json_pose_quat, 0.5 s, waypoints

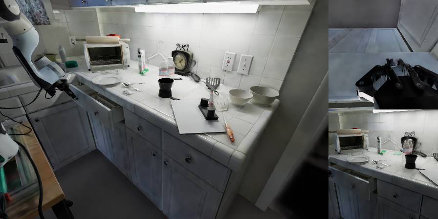R 439 470 -135, 39 4 -92, -4 100 3, 32. Camera 133 -776 419, 62 60 -51, 70 -71 1
{"arm": {"position": [0.439, 0.470, -0.135], "rotation": [0.201, -0.015, 0.979, 0.018], "gripper": 0.032}}

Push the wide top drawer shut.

{"arm": {"position": [0.522, 0.472, -0.135], "rotation": [0.218, -0.016, 0.976, 0.004], "gripper": 0.000}}
